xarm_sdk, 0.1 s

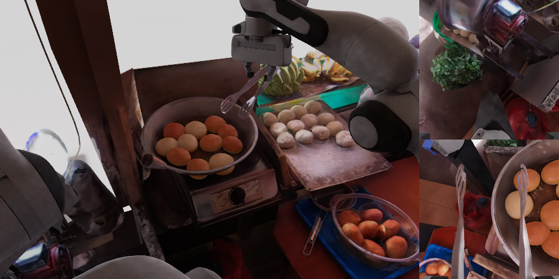R 599 -34 422, -38 8 -92, 83 47 -30, 57. L 154 512 408, 0 -1 -100, 75 -66 0, 78. Camera -242 279 983, 72 -15 -67, -20 -98 0
right.set_servo_cartesian([599.0, -33.7, 421.6, -161.9, -14.1, 115.1])
right.set_gripper_position(621)
left.set_servo_cartesian([154.1, 512.0, 407.6, 179.8, 0.2, 48.8])
left.set_gripper_position(850)

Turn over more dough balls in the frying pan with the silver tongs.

right.set_servo_cartesian([597.3, -49.4, 428.1, -156.4, -12.5, 99.4])
right.set_gripper_position(611)
